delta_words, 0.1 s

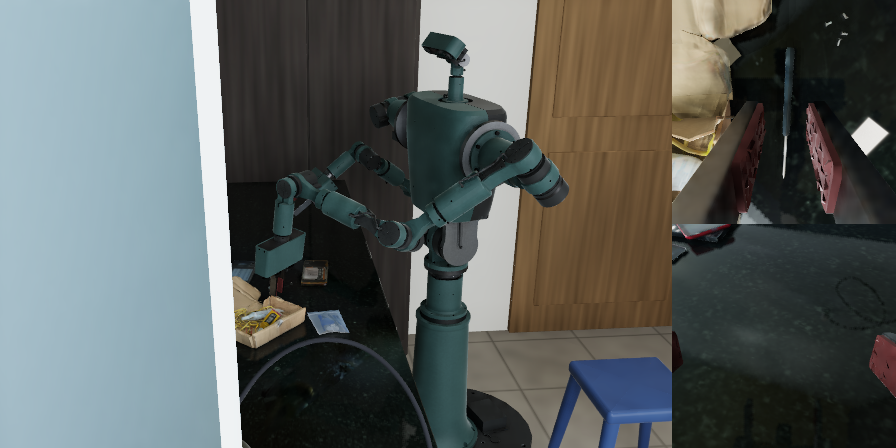R -137 738 2180, -75 60 -27, -33 1 94, 86. L -151 794 1689, -11 99 7, 55 0 84, 19. Camera 831, 0 34 94, 100 0 0

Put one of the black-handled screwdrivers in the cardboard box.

R tipaway 0 L down 3 away 1 tipaway 0 open 1
